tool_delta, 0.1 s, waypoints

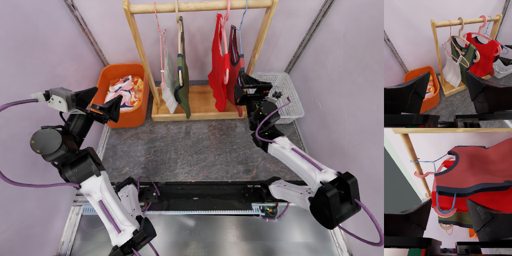R 179 483 486, -3 -18 98, -1 98 18, 85. L -277 377 339, 34 -24 91, 94 6 -34, 85. Camera 855, -3 87 49, 100 3 0

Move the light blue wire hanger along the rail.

R499485440500500499501 L500500500500500500500
